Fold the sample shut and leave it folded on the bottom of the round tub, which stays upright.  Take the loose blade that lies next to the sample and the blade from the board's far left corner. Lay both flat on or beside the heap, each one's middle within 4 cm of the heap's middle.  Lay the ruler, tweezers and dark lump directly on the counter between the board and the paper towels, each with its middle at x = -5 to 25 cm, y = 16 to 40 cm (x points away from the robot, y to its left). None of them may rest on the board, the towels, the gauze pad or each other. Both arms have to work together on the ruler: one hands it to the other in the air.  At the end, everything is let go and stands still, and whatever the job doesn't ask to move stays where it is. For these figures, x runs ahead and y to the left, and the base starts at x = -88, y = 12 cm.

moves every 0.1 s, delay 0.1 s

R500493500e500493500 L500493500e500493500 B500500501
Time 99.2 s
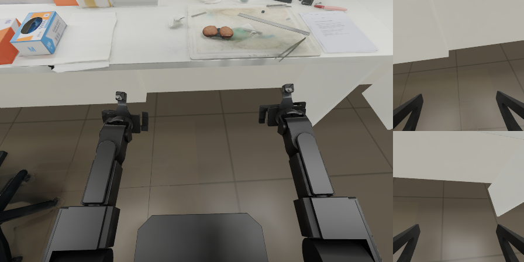C560 R575629351510553584599485497099e580608233 L440635348493555583599511501099e433608231

R499485501e500486500 L500486499e500486500
R499478501e500479500 L500479499e500479500
R499473500e500474500 L501474499e500474500
R499469500e500470500 L501471499e501470500
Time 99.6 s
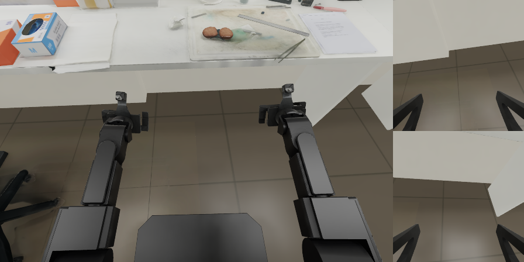C560 R577628353509553585599485499099e583606235 L442633348492555583599511502099e437607231

R500466500e500466500 L501467499e501466500
R500461501e500462500 L500463500e501462500
R500458501e500458500 L501459501e501458499
R501457501e499454499 L500458501e501454499
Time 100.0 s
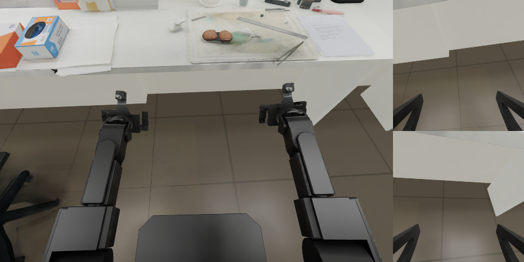C560 R576627355509554584599485499099e583606237 L442632349492556582599511502099e436607232

R501457501e499450499 L499457501e501450499
R501457502e498447499 L500457501e502446499
R501457502e497443499 L501457501e503443499
R500456503e496439499 L501457502e505439499
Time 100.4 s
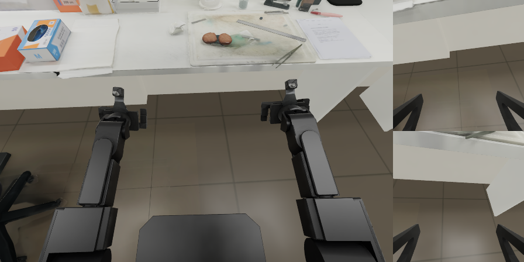C559 R574626352509554584599485499099e582609236 L439631347491556582599511503099e433609230

R500455503e494436499 L501457502e506435499
R500462504e493439499 L501463502e507439499
R500468504e492442498 L501469503e507442499
R500468503e492438498 L500468502e508438499
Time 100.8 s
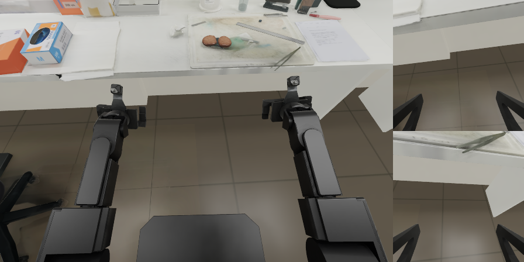C559 R576621353509553584599485499099e585606237 L441626347491556582599511503099e435607231

R500470502e492441498 L501472502e508441499
R500467502e492437498 L500467502e508437499
R500470502e492440498 L501471502e508440499
R501473503e492443498 L501473502e508443499
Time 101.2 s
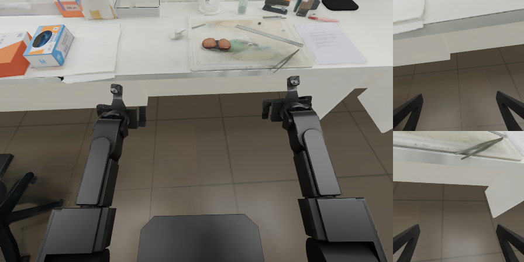C560 R574621353509553584599485499099e583606237 L439626347491556582599511503099e433607231

R501476503e492446498 L501477502e508446499
R501479502e492449498 L500480501e508449499
R501482501e492452498 L500483500e508452499
R500483501e492455498 L500483500e507455499
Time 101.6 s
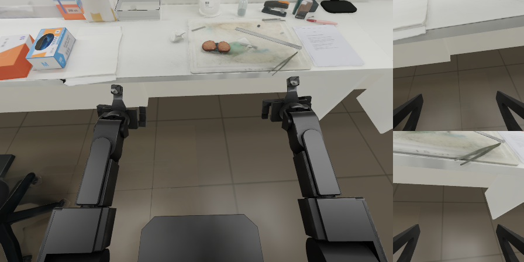C559 R572620353509552585599485498099e581605236 L437625347492555583599511503099e431606230

R500482501e493458498 L500483501e507458499
R499483500e493461498 L500483500e506461499
R499483500e493464498 L501483500e506464499
R498484500e493467498 L502483500e506467499
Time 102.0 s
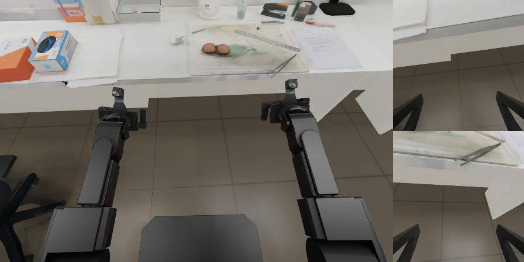C560 R576623352510552585599485498099e582606235 L440629349493555583599512501099e432607232

R499485499e494470498 L501484500e505469499
R501484499e496472498 L500484500e504472499
R501484499e498475498 L498483500e502475499
R501484500e498477499 L499483500e502477499
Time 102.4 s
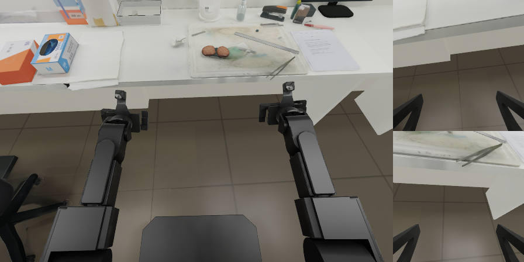C560 R578629348509552585599485498099e584609231 L443635344492556583599512502099e437610227

R500484500e498480499 L500484500e501480499
R500486499e499483499 L500486500e501483499
R500488500e499486499 L500488500e501486499
R500490500e499489500 L501491500e501489500
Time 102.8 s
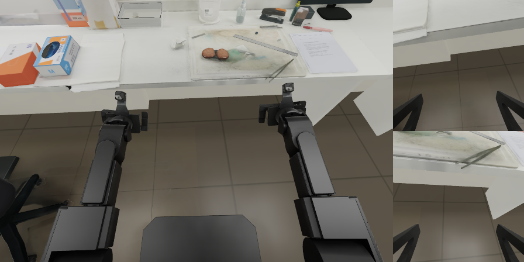C560 R577628353509553585599485499099e584607235 L443633347492556583599511502099e437607230

R500493500 L500493500
R500495500 L501496501
R500497501 L501497501
R500497501 L501497501
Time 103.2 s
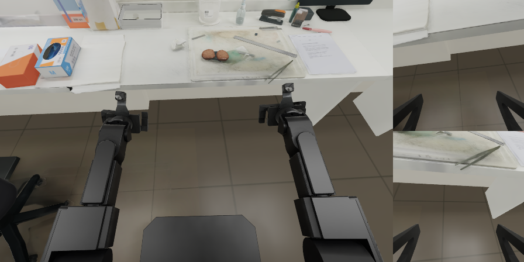C560 R579627354509553584599485499099e585605237 L444632349492556582599511502099e438606232

R500497501 L501497501
R500497500 L501497501
R500497500 L501497501
R500497500 L500498500
R500498501 L500498500
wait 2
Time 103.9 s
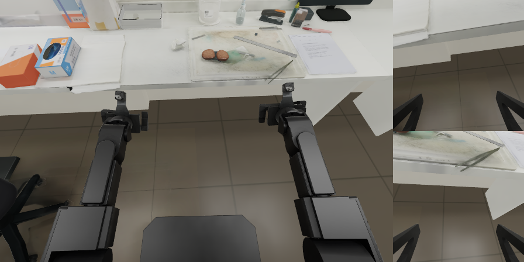C560 R578626355509553585599485499099e585605237 L444632349492556583599511502099e438606232

hold
R497499496498498498489 L499498497499502501460
R493498493497496497489 L499496494497503502460
R484495484494492494495 L495491488495506504460
R479497474490488490500 L493488483493510505475
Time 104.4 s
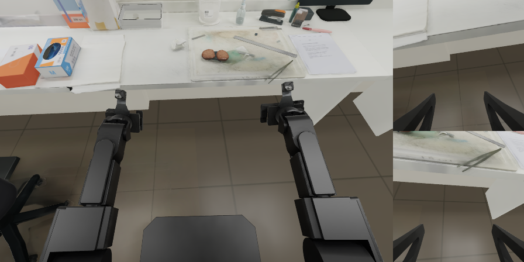C560 R577625353508555583599483502087e586605236 L444630349494558582599512499057e436606232

R471494466487484487500 L490484473490513508491
R468491462485482485500 L489482467487516510500
R463486462486480485500 L490478466487518510500
R463487461486479485500 L487476467488518511500
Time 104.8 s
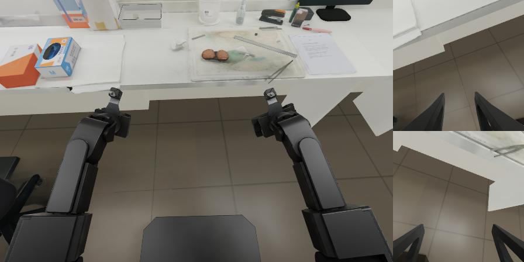C560 R565625339503572570591469528087e591604233 L442624339503571570595519476040e423601229

R464488461486479486500 L488476466488518511500
R463489461486480486500 L489478465487518511500
R462488462486480487500 L490479465486518511500
R460505463485479487500 L489478467486518512500
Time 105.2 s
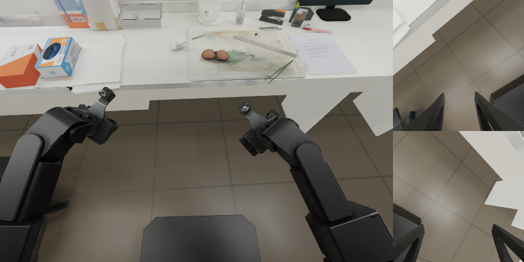C560 R552623321504586550570462560087e594602235 L438615325510584553582523448040e407592228

R476488483494488493500 L493485483493511508500
R488489477490490491500 L492482486494511507500e466462509
R482483486493491495500e584387643 L498487488494508503500e471465510
R491489470488482481500e556350680 L484478486495511511500
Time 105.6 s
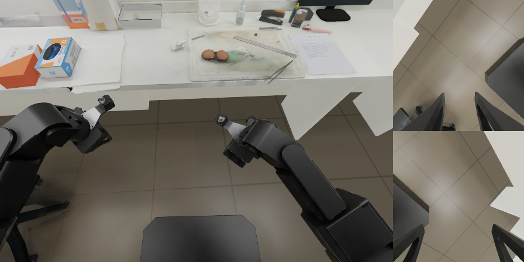C560 R537619315499590543559466573087e597597248 L437611314511592537569520430040e395581229

R495504447478480474500e499336679 L488477476488515510500
R490509431473477469500e449345663 L493474472488519510500e466446517
R496507428472474462500e415353644 L487473475489517511500e461428521
R501503431473472457500e390367618 L482474473488518513500
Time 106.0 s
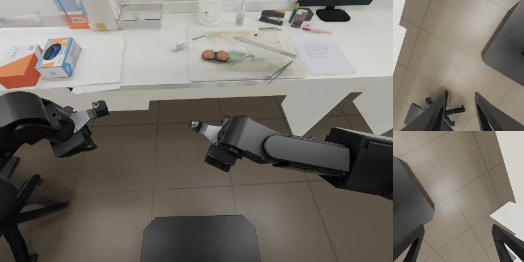C560 R523615308494594534543472586087e604574284 L435605305508597522553515416040e384567232

R503499440478472458500e382390586 L488478476489516511500
R500494456485473464500e389418552 L492483479491513509500e486444518
R488492479494480481500 L493486482493511507500
R485499481492490491500 L491487486494508506500
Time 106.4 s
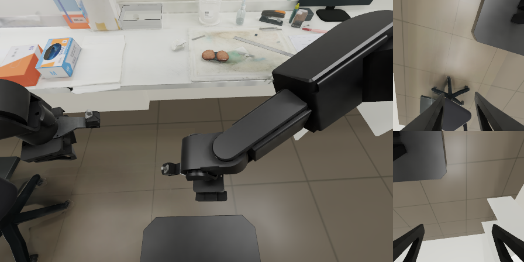C560 R516614283529595508499492600087e564537315 L430596294496600504530505405040e374540241

R493503490495496493500e470488501 L496493491495505503500
R493501496498497495500e471483502 L496494495498504503500
R498499503501498497500 L497497497
R501500506 L498497498
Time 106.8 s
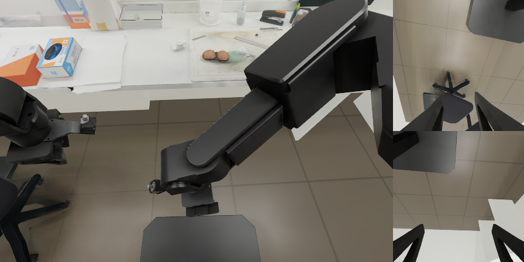C560 R512613277535593503490501600087e552534316 L429593291492600499523501403040e373532243

R503502504 L498498500
R503501504 L498497501
R503501504 L498498501
R503501504 L498498501
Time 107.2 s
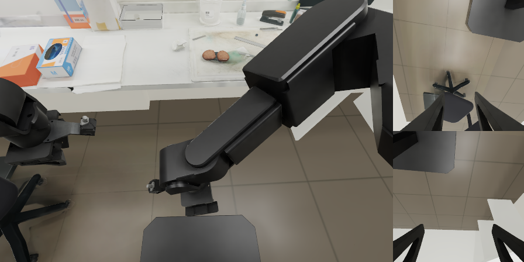C560 R512613277536593503490501599087e552533316 L429593291492600499522501402040e373531243

R502501504 L498499500
R501500504 L498499500
R501500502
hold
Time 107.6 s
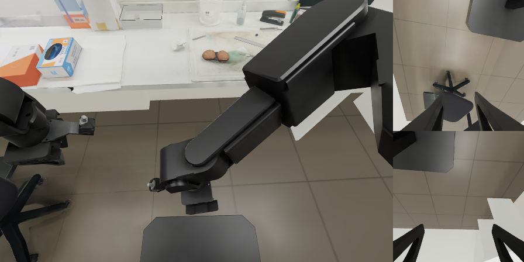C560 R512614278536593504490500600087e552533316 L428593291492600499522501403040e373531243

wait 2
B505500500
B510500500
B515500499
B519500499
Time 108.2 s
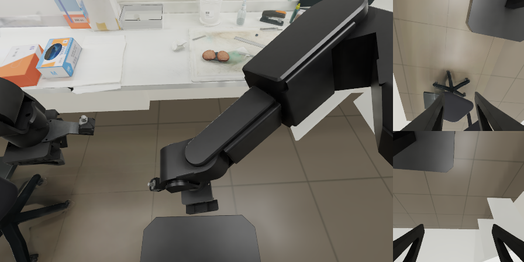C560 R513614278537593504491500600087e552533316 L428593291492600499522501403040e373531243

B520500499
B521500499
B521500499
B521500499
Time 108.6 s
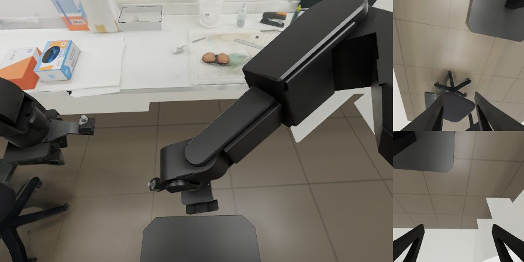C560 R509615277537593504490500600087e548534314 L424594289492600499522501403040e369532241

B521500499
B521500499
B520500499
B520500499
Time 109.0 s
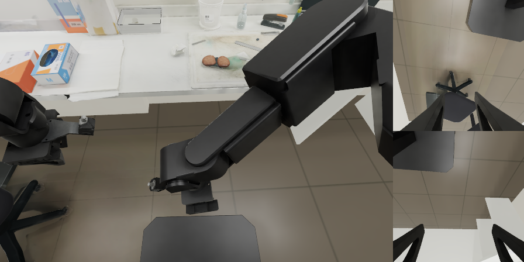C560 R514615277537593504490500599087e553534314 L430594288492600499523501403040e374532240

B520500500
B520500500
B521500499
B521500499
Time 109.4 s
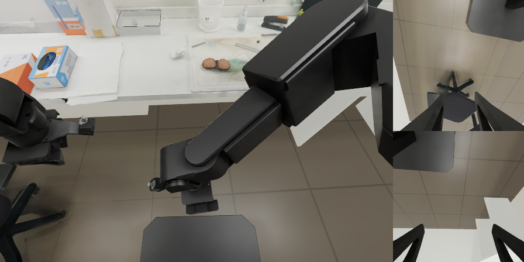C560 R512614278537593504489500599087e551533316 L428593289492600499524501403040e373531241

B521500499
B521500499
B521500499
B521500499
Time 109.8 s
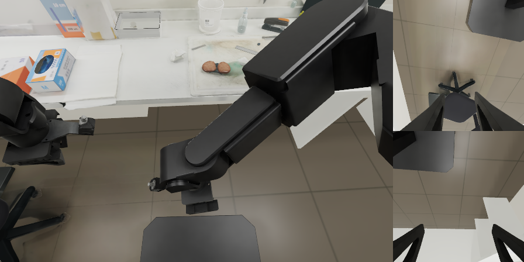C560 R510613277537593504489500599087e548532315 L426592288492600499524501403040e371530240

B521500499
B520500499
B520500499
B520500499
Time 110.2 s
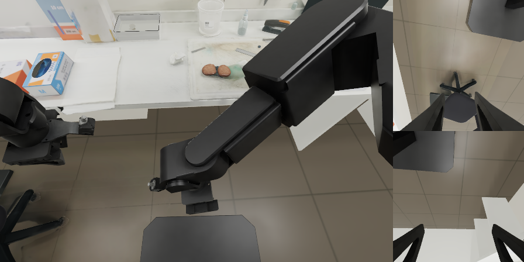C559 R510613278537593504489500599087e548532316 L425592289492600499524501403040e370530241

B520500499
B521500499
B521500499
B521500499
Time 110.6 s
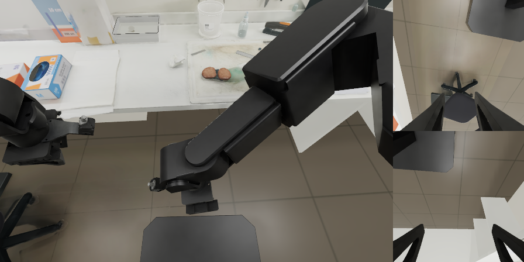C560 R507620278537593504490500599087e546538315 L423599289492600499523501403040e368537241

B521500499
B521500499
B521500499
B521500499
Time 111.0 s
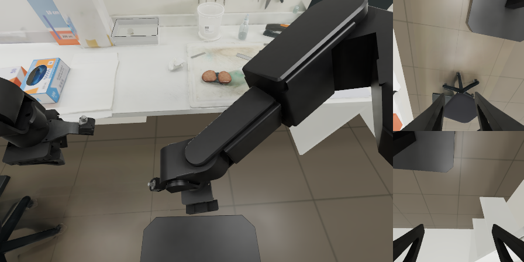C560 R508617275537593504490500600087e547536312 L424596287492600499522501403040e368534239

B520500499
B520500499
B520500499
B521500499
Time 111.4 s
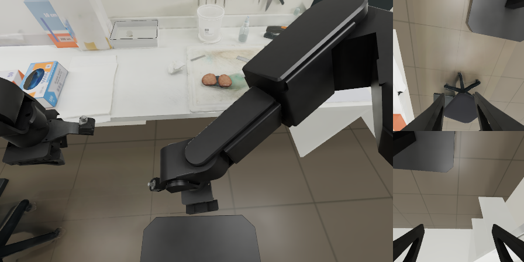C559 R510616278537593504490500600087e548535316 L425595290492600499523501403040e370533242

B521500499
B521500499
B521500499
B521500499
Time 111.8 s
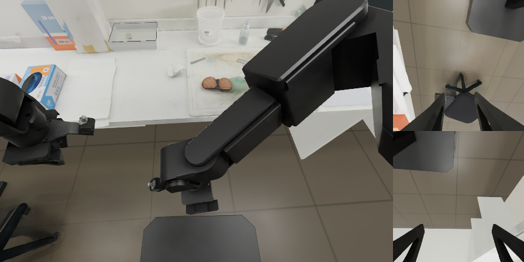C560 R506616276537593503492500600087e545535312 L421595289492600499521501402040e365533243

B520500499
B520500499
B520500499
B521500499
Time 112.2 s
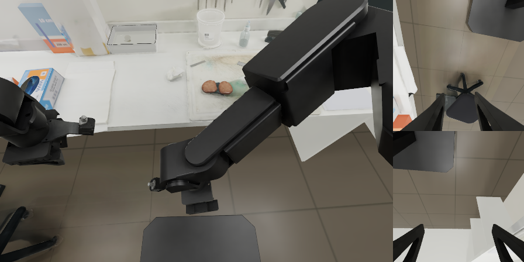C560 R507615278537593503491500600087e546534315 L423594291492600499521501402040e366532244

B521500499
B521500500
B521499499
B521499499
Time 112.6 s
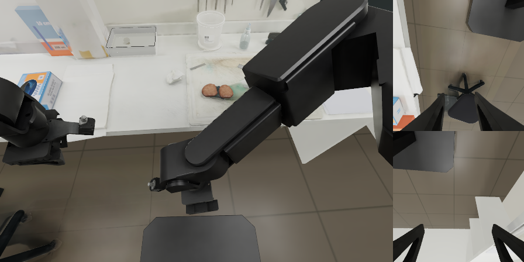C560 R510615277537593504490500600087e549534314 L426594289492600499522501403040e370532241

B521499499
B521499499
B520499499
B520499499
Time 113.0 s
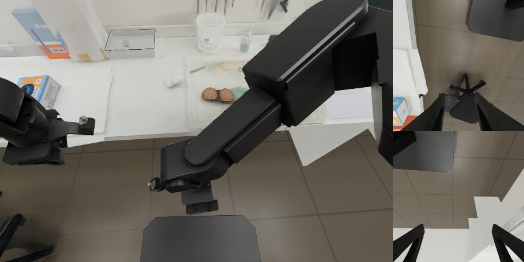C560 R509613277537593503491500600087e548532314 L425592289492600499522501402040e369530242

B520499499
B521500499
B521500499
B521500499
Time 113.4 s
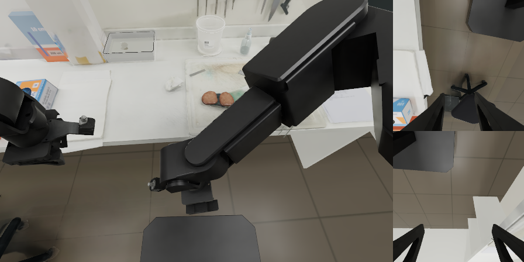C560 R509615276537593504490500599087e548534313 L425594287492600499523501403040e369532239

B521500499
B521499499
B521499499
B520499500
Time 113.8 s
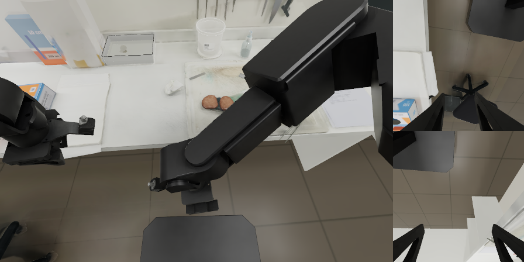C560 R512615276537593504490500599087e551534313 L428594287492600499523501403040e372532239

B520499499
B520499499
B521499499
B521499499
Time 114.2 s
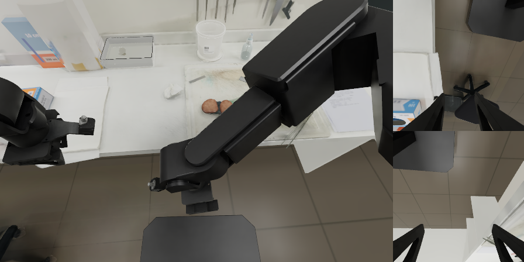C560 R506615277537593503491500600087e545534314 L421594289492600499522501402040e365532242

B521500499
B521500499
B521500499
B521499499
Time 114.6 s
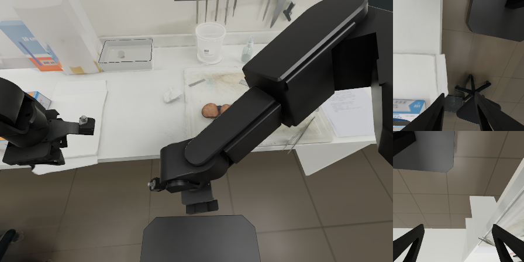C560 R509614275537593504490500600087e548533312 L425593286492600499523501403040e369531239

B521499499
B520499499
B520499499
B520499499
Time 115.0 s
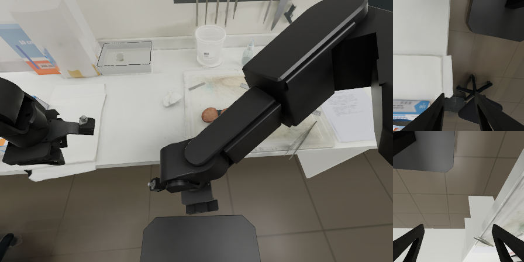C560 R509616277537593504490500599087e548535315 L424595289492600499523501403040e369533241

B520499499
B521499500
B521500499
B521500499
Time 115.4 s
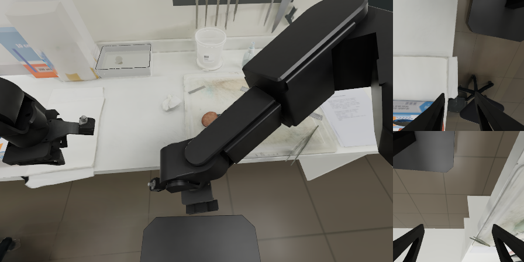C560 R505618273537593504490500599087e544537311 L421597285492600499523501403040e365535237

B521500499
B521499499
B521499499
B521499499
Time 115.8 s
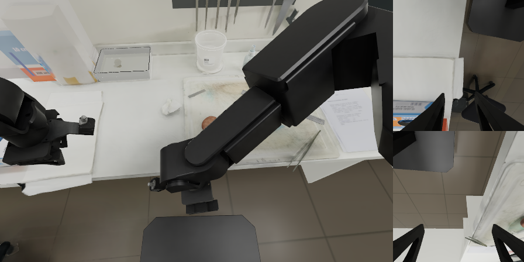C559 R506612279537593504489500599087e545531317 L422591290492600499524501403040e367529242

B521499499
B520499499
B520499499
B520499499
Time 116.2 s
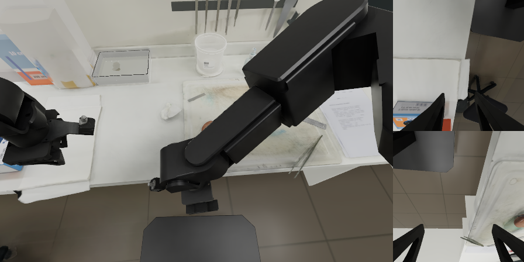C560 R503614273537593504490500600087e542533310 L419593285492600499522501403040e363531237

B521499499
B521500499
B521500499
B521500499
